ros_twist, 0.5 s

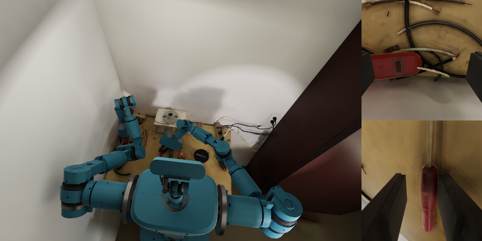R 423 147 24, -31 58 -75, -2 -80 -61, 24. L 453 366 175, 0 0 -100, -100 -3 0, 72. Camera -153 -16 1260, 57 4 -82, 10 -99 3

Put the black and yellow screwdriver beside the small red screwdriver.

right_twist: {linear: {x: 0.011, y: -0.034, z: 0.039}, angular: {x: -0.03, y: 0.01, z: -0.08}}
right_gripper: {position: 0.023}
left_twist: {linear: {x: 0.000, y: 0.000, z: 0.000}, angular: {x: 0.00, y: 0.00, z: 0.00}}
left_gripper: {position: 0.072}
